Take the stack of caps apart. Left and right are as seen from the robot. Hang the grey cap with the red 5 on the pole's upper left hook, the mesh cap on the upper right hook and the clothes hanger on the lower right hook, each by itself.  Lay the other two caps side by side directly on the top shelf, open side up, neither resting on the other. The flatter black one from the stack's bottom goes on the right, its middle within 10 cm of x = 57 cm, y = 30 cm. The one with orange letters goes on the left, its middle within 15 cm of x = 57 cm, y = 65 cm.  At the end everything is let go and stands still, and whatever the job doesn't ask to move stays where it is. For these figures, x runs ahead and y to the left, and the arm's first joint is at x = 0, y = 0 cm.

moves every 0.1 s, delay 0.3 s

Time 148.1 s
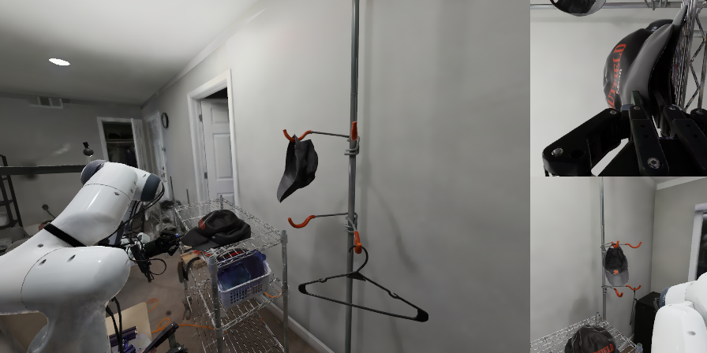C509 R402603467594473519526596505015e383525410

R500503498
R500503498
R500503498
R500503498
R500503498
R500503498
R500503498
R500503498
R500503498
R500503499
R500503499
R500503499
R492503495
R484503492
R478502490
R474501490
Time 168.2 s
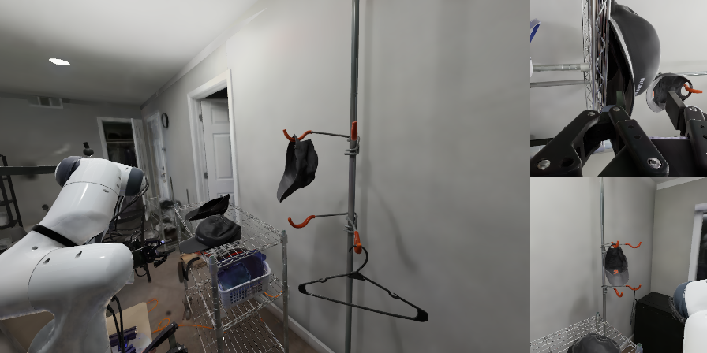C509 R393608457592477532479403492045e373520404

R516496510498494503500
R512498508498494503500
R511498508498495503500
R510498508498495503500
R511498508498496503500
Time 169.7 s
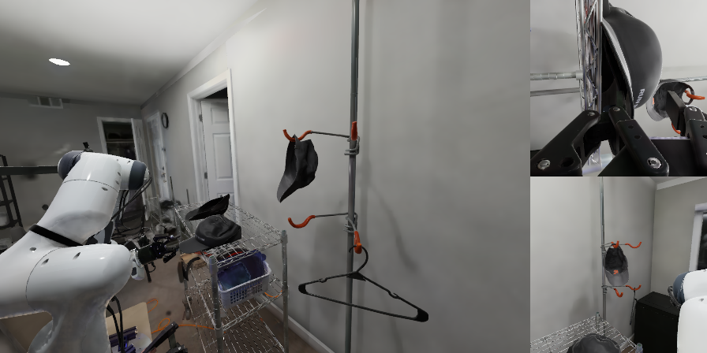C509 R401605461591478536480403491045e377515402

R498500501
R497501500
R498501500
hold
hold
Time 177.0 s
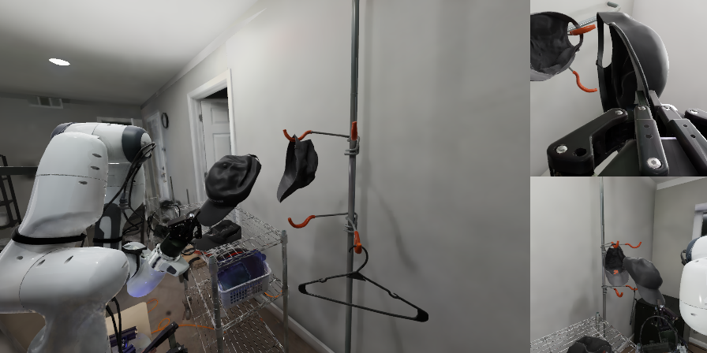C509 R448552406564423507436442450007e395495386

R517485477503496486494
R518486477501495486494
R519486478500494485494
R523484475499493484494
R519487482498493487494
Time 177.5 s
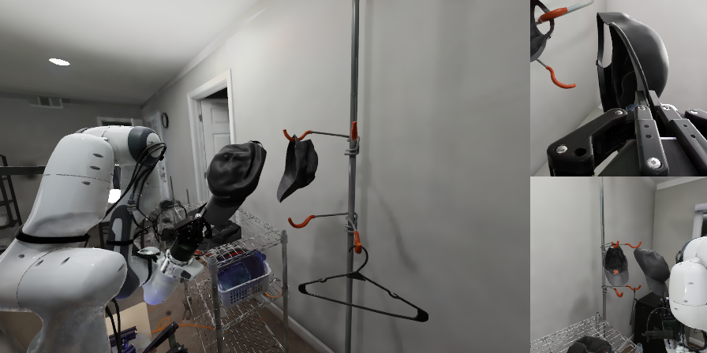C509 R456547394554416501429454447007e402497388

R521488481497492488494
R521488481496491488494
R523487477495490487494
R518490483494492489494
R520490481493491490494
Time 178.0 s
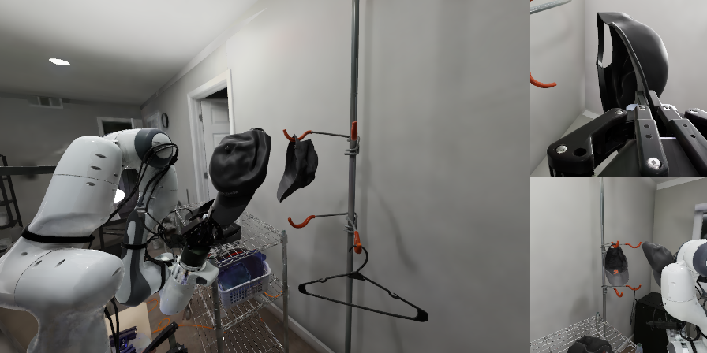C509 R466543383543410500425464444007e411500390

R521491481492490491494
R524490478491489491494
R519491483491490492494
R519491482490490494494
R520491482490489495494
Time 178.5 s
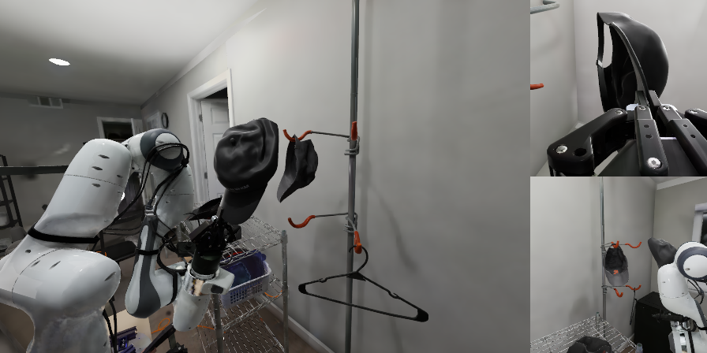C509 R475540371535406504425470441007e421502389

R523490478489488496494
R517491483490489496494
R518490482490489498494e517513503
R520489482490489499494e514513504
R524488480489488500494
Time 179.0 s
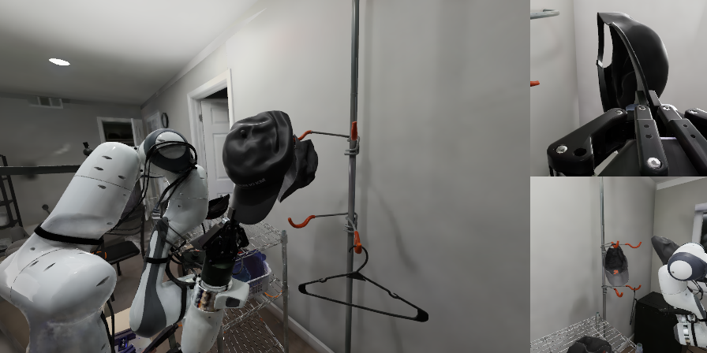C509 R484536359530406512427469439007e430505388

R520490486491490501494
R524489485492490503494
R528487485494491505494
R532483482494490507494
R524485489495491505494e495508512
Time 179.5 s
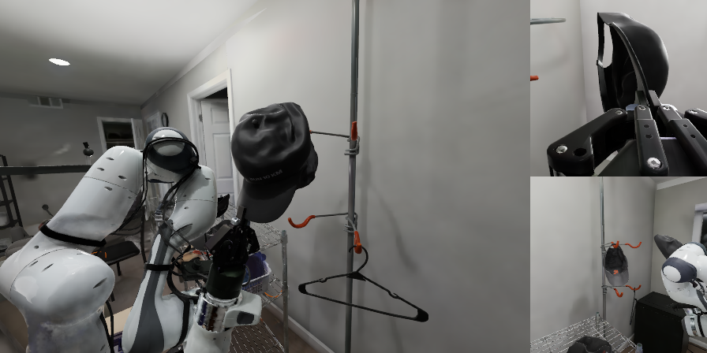C509 R492532349530407522432463437007e435507386

R526482494496492507494e485506518
R531481500497493509494
R535479503497493511494
R538478512499494512494
R540478519501495512494
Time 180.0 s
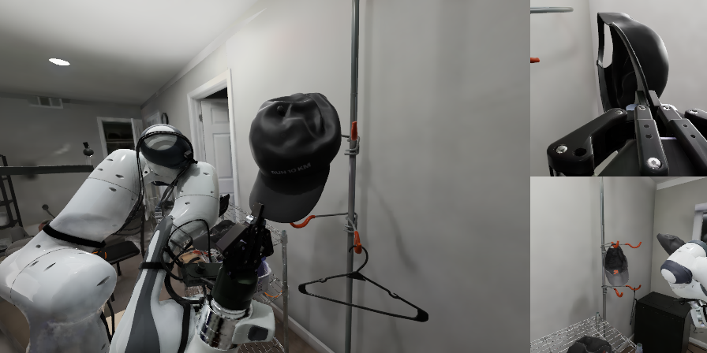C509 R502527338538410524438457435007e433507387

R537481524501496511494
R531484532500496509494e455503523
R525487534499496507494e461507521
R521489534498497505494
R517490533497497504494
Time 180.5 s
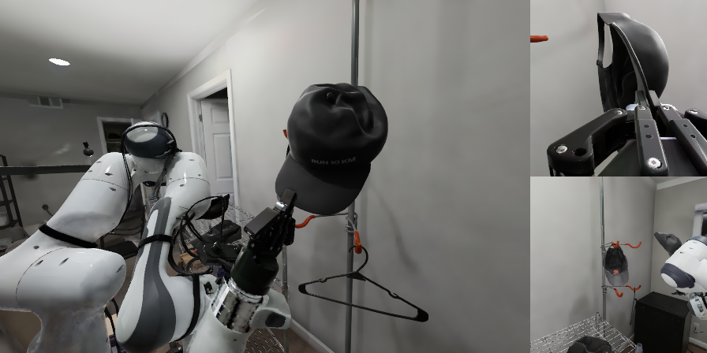C509 R516522338551416519447452430007e421506392

R515490529496497502494
R512489525496497501494e483509512
R511489523497497501494e485509512
R510488522497497501494
R508487524497497500494
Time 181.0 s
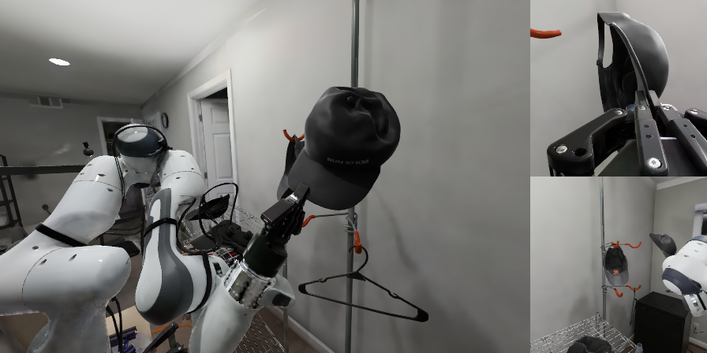C509 R522521344557419518451450428007e412507397

R508487524497497500494
R506488522497497500494
R504488519496497499494e490507508
R502488517496497498494e492507507
R502488516496497498494
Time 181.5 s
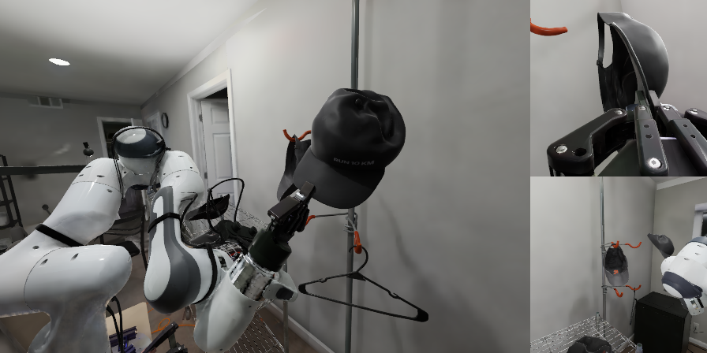C509 R525521346559421517453449428007e410508399

R501488516496497498494
R501488515497497498494
R501490514497497498494
R501494510498498499494
R501498506
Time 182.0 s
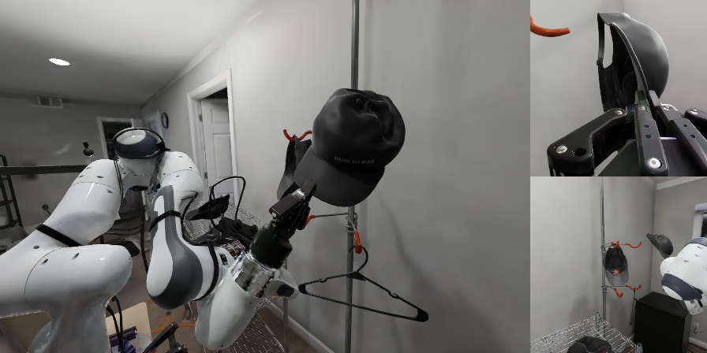C509 R526520348559421518453449428007e408509400

hold
hold
hold
R500501498
hold
